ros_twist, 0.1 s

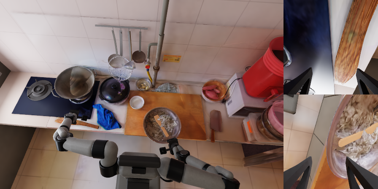R 192 -226 142, 44 16 -88, 83 30 47, 56. L 378 571 84, 23 28 -93, -97 8 -21, 69. Camera -82 -4 1343, 49 1 -87, 5 -100 2

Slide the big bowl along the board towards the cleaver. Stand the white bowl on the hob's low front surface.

right_twist: {linear: {x: 0.000, y: 0.000, z: 0.000}, angular: {x: 0.00, y: 0.00, z: 0.00}}
right_gripper: {position: 0.056}
left_twist: {linear: {x: 0.030, y: -0.143, z: 0.023}, angular: {x: -0.08, y: 0.00, z: -0.01}}
left_gripper: {position: 0.067}
